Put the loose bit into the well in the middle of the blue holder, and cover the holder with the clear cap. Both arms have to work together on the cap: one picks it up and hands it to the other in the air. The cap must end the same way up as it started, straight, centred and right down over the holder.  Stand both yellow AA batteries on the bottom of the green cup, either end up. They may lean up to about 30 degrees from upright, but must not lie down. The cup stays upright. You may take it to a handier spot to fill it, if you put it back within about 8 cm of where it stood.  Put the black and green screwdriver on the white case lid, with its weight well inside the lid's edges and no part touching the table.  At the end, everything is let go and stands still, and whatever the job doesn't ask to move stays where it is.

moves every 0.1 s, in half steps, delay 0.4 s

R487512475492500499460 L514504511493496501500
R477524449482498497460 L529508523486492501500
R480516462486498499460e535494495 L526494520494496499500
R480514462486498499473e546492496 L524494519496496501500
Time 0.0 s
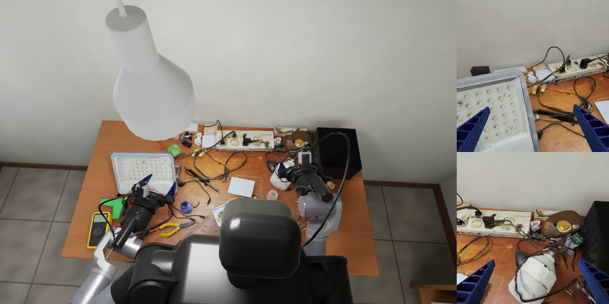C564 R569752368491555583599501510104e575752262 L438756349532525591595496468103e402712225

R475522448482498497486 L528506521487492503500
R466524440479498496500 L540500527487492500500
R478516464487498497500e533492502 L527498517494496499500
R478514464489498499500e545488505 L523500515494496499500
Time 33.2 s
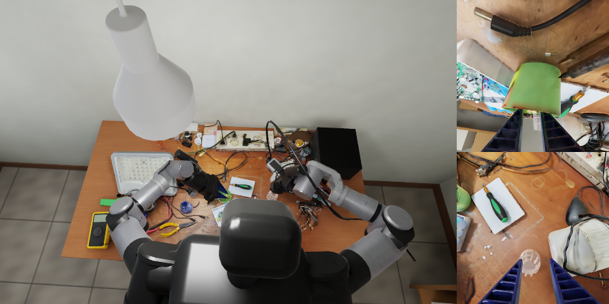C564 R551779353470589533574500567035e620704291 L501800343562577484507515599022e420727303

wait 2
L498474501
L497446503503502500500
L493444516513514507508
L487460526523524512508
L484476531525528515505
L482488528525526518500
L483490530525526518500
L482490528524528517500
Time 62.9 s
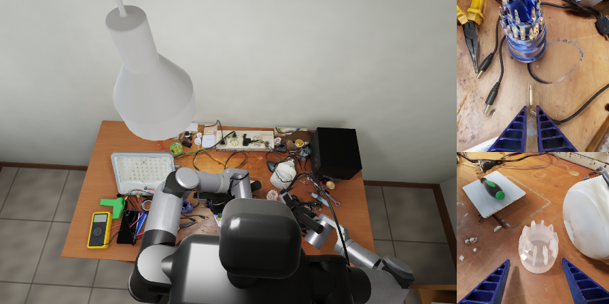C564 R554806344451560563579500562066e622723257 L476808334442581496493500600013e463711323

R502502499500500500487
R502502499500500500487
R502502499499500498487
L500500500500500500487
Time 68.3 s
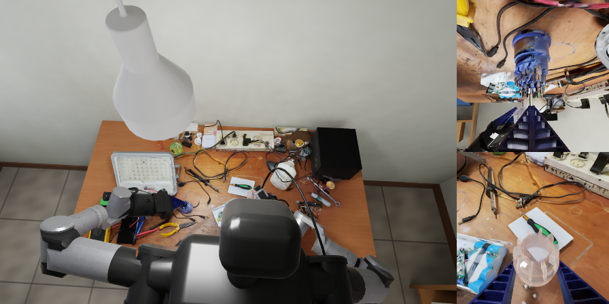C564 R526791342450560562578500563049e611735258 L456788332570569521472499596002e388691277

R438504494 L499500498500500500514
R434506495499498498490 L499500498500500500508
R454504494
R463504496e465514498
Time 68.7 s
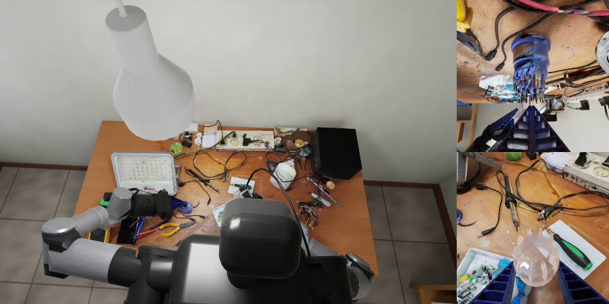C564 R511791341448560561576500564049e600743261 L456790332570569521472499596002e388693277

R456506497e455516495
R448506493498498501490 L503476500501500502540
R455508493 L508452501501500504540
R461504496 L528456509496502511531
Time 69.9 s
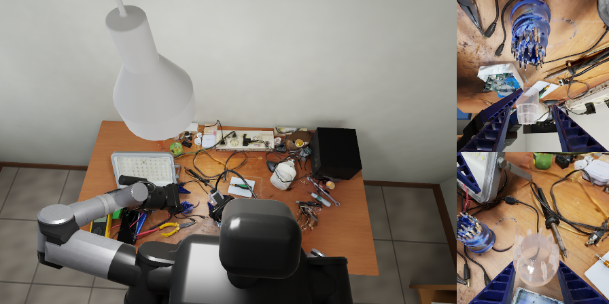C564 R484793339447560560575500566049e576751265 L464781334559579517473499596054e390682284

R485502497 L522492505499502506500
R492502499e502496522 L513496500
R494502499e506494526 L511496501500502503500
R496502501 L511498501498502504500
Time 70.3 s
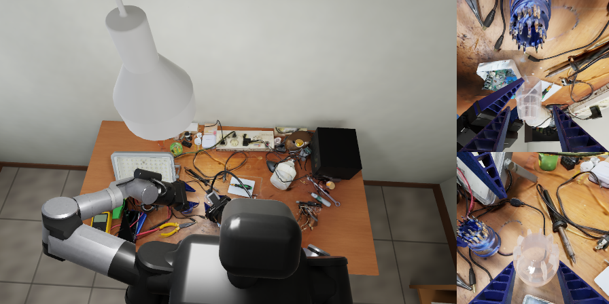C564 R480793339447560560574500567049e575751268 L469779336553584514474500597054e392681288

R496502498 L511498501
R493502498 L508498501500502503500
R493502498e500494518 L508498501499502506500
R496502498e505494522 L514496501
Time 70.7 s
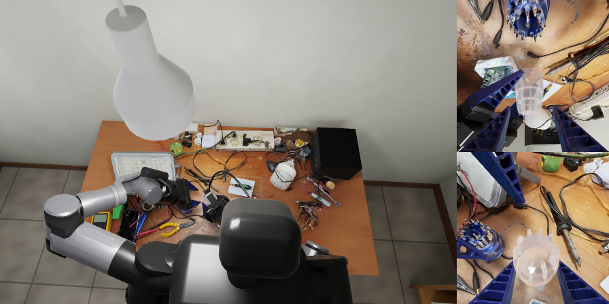C564 R478793339446560560574500567049e574750271 L472778336550586513475500597054e393681291

L513498500500502503500
L507500499
L504500499
hold
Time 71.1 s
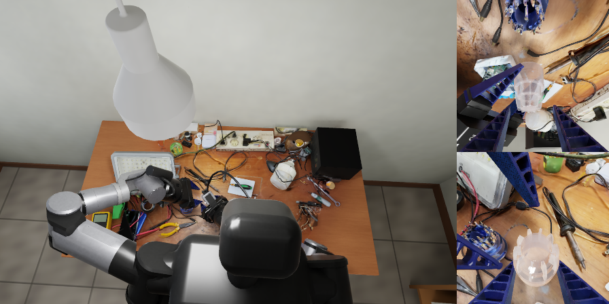C564 R477793338446560560574500567049e573750273 L474778337548587512476499597054e394682293

hold
hold
hold
L507512499
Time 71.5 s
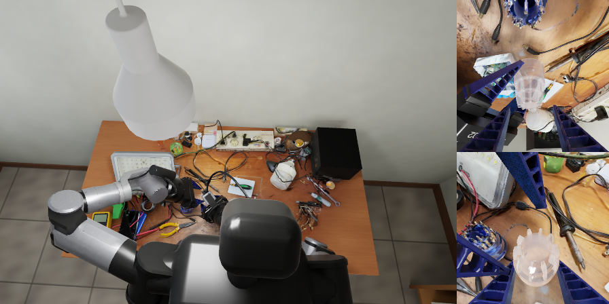C564 R477793338446560560574500567049e574750274 L475778337547587512477499597054e395682294

L510524500
L514530499
L513530500
Re508492519 L511524501
Re508492522 L508520501
L504512502498498501476
L502504499497498500476
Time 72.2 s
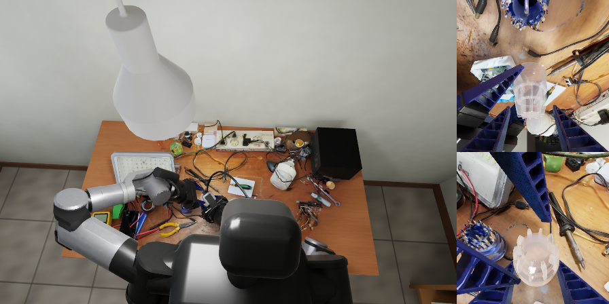C564 R477793338447560560574500567049e574749274 L477782337547587512477499597054e396685296

L500500500500500500486
L498500501500500500488
L500500500500500500488
L500500500500500500488
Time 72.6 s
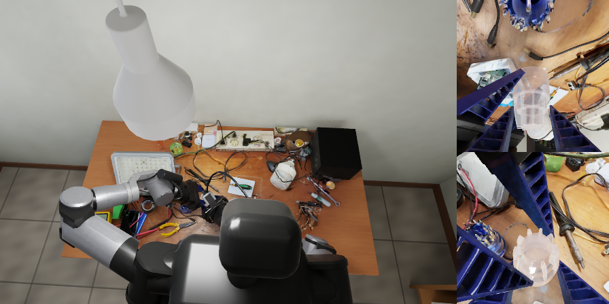C564 R477794338447560560574500567049e575749276 L479785337547588511476500597044e397688298

R500500500500500500521
R500500500500500500521
R500500500500500500516
hold
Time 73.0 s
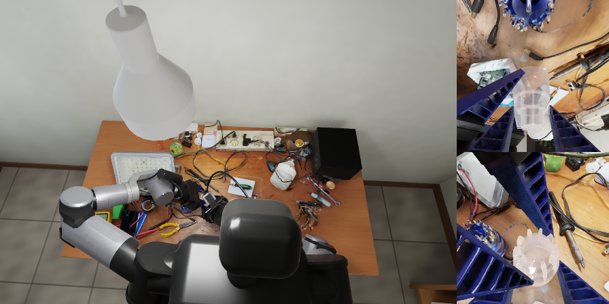C564 R477794338447560560574500567049e575749276 L479785337547588511477500597043e397688298

hold
hold
hold
R513498487 L485478497
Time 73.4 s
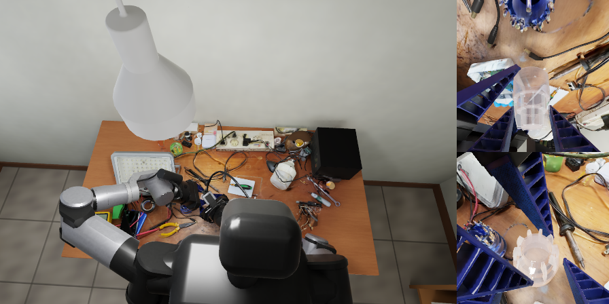C564 R477793339447560560574500567069e575749276 L479785337547588511477500597043e397687298

R528494474 L468458492
R533492471 L459460494
R534488475 L458474490
R536476481 L460486489
R540470483 L461492490
R541462487 L471496493
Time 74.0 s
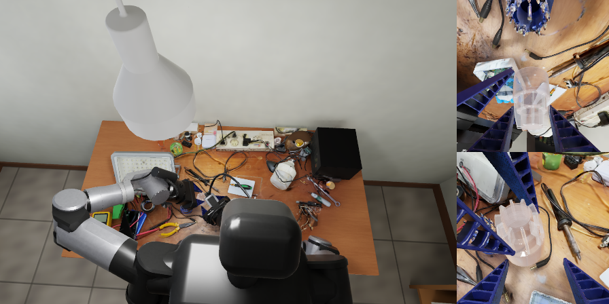C564 R481793336447560560574500567069e579748274 L474781336547588511477500597043e395683294

R539464491 L476498496
R532468495 L482498497
R516484497 L479498496
R504496499 L479498496
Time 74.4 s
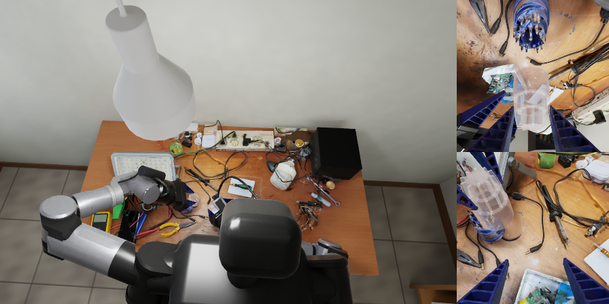C564 R488788332447560559574500567069e586747272 L466778334547588511477500597043e392678288

L477498498
L480498498
L489500499
L492500499
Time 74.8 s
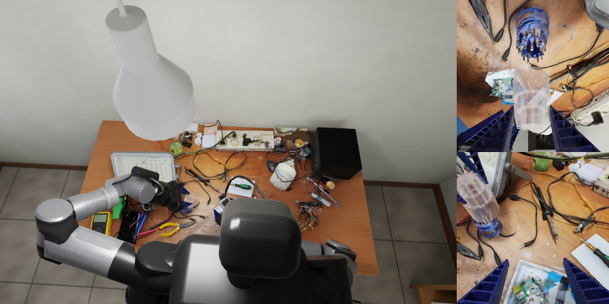C564 R493783331447560560574500567069e591745271 L462777333547588511477500597043e391677286

L489498499
L490498500
L492498499
L490498498
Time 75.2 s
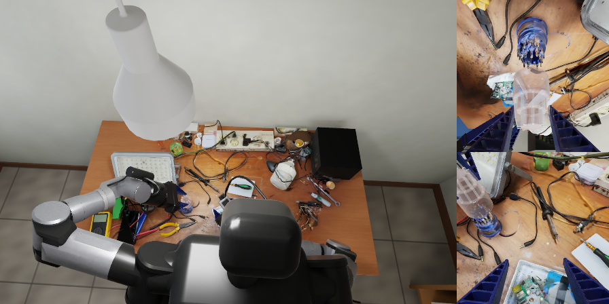C564 R494784330447560559574500567069e591745271 L459777332547588511477500597043e391675284

L489500499
L490500500
L494498499
hold
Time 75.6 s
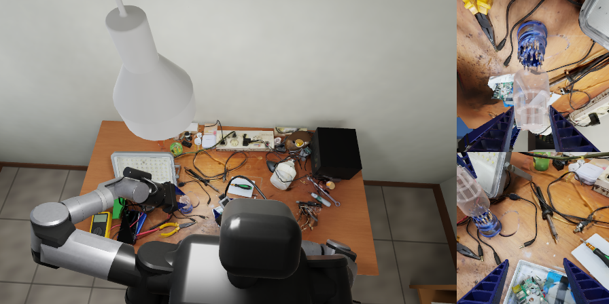C564 R494784330447560560574500567069e591745271 L457777332547588511477500597043e391675283

hold
hold
hold
L499512498
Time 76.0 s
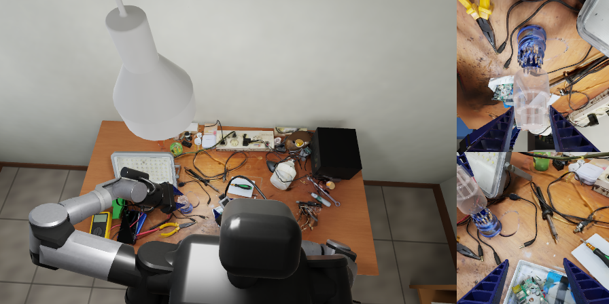C564 R494784331447560560574500567069e591745271 L456777332547588511477500597043e390674282

L497524500497500500490
L497532500
L497532500
L499532498
L499532498
L499522498
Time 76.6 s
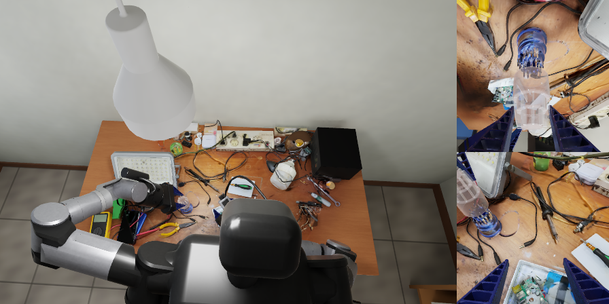C564 R494784331447560560574500567069e591745271 L456780332547588511477501597043e390676283

L499520498
L498520501
L500520500
L498518501
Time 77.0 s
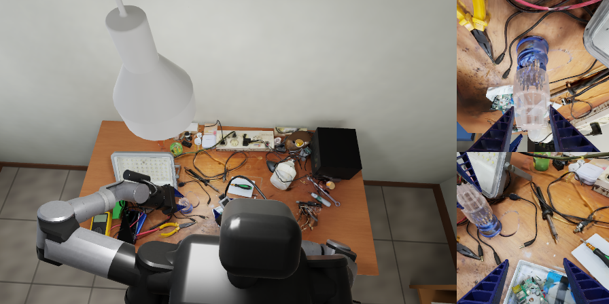C564 R494784331447560560574500567069e591745271 L456785332547588510476501597043e391680285

L500512500
L499512498
L499514498
L499516498
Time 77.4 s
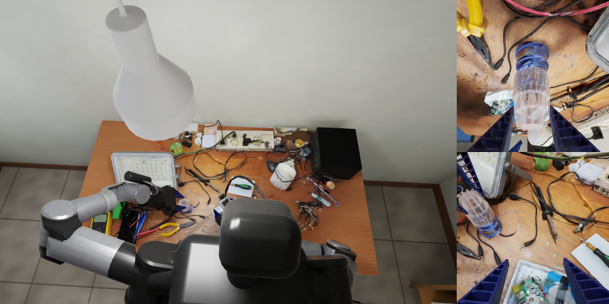C564 R494784331447560560574500567069e591745271 L456789332547588510477501597043e391682286

L500514500
L500508500500500500515
L499504498500500500515
L499502498500500500511
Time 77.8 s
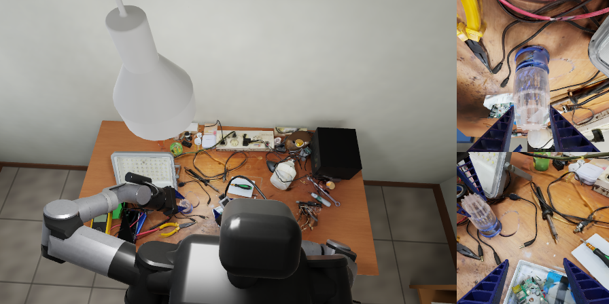C564 R494784331447560560574500567069e591745271 L456791332547588510476501597043e391683287

hold
hold
hold
hold
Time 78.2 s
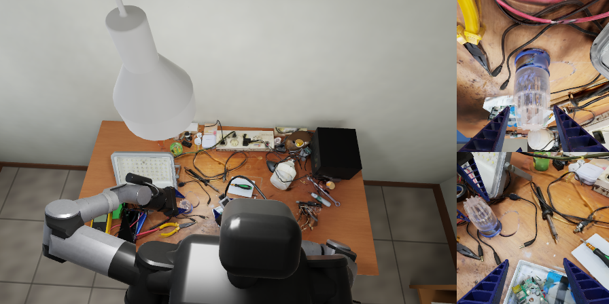C564 R494784331447560560574500567069e591745271 L456792332547588510477501597056e391684287

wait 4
L500478500
L498456501
L495428504
L493412501
L490416500
L490428500
L496460501
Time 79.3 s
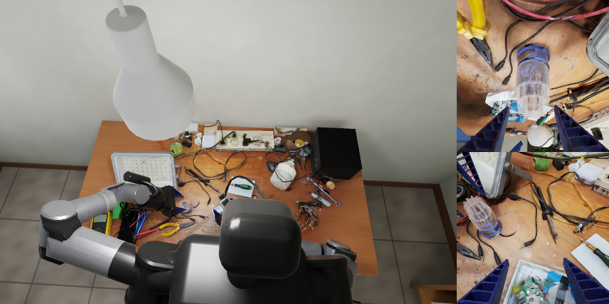C564 R494784331447560560574500567069e591745271 L455787331547588510476502597056e391680285

L501486502
hold
hold
hold
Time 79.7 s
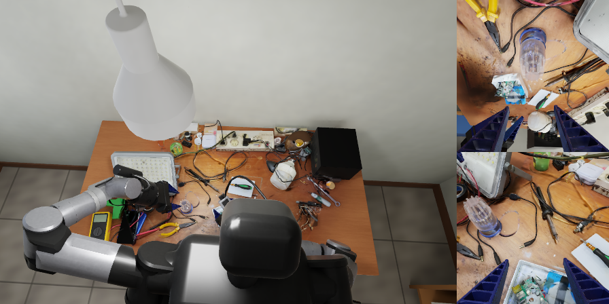C564 R494784331447560560574500567069e591745271 L452772331547588510476502597056e390671279

hold
hold
hold
hold
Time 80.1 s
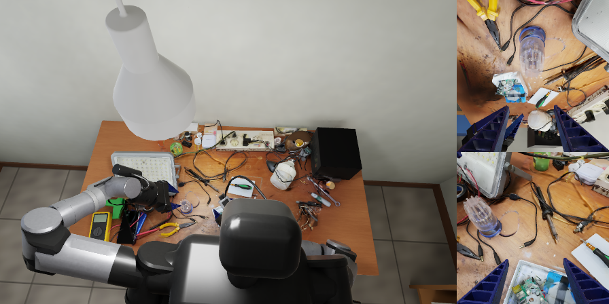C564 R494784331447560560574500567069e591745271 L452771331547588510476502597056e390670279

hold
hold
hold
hold
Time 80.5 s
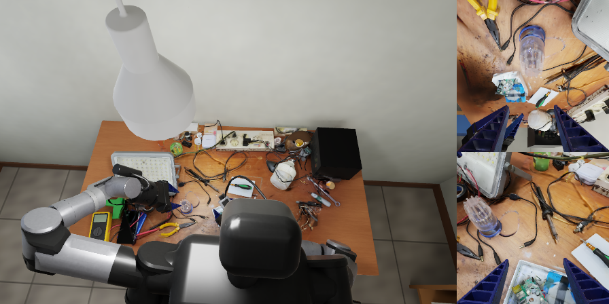C564 R494784331447560560574500567069e591745271 L453771331547588510476501597056e390670279

hold
hold
hold
hold
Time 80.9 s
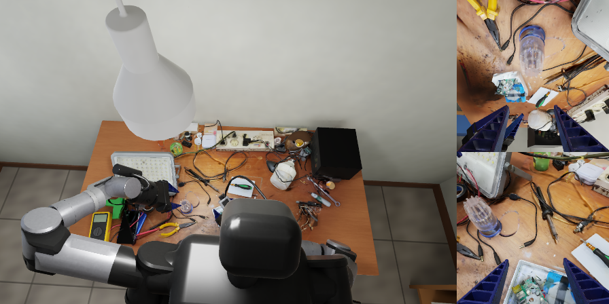C564 R494784331447560560574500567069e591745271 L453771331547588510476501597056e390670279

done
